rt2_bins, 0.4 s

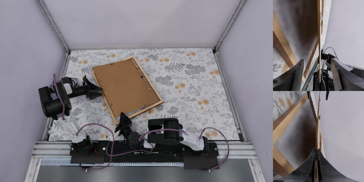R 177 127 75, 78 62 1, 14 -19 97, 3. L 332 267 81, 43 -86 -29, 14 -25 96, 51. Camera -158 19 959, 49 2 -87, 1 -100 -2

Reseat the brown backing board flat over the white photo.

0 128 128 128 128 128 128 255 136 113 125 121 127 129 122
